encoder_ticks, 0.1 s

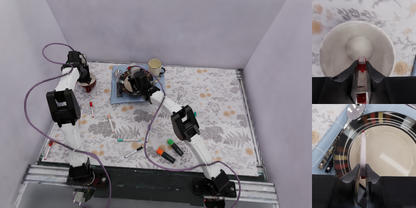R joints 41 152 131 -4 1 3, 540 157 71, 71 57 -42, 62 -79 -2, 9. L joints 13 133 116 -39 0 -1, 543 431 71, 55 12 -83, 25 -97 2, 12. Camera -132 -20 943, 53 2 -85, 7 -100 1
2510,3776,3542,1998,2065,2083,9,2197,3560,3364,1608,2052,2034,12

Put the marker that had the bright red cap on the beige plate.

2505,3814,3527,2038,2071,2073,0,2197,3563,3318,1708,2044,2051,0
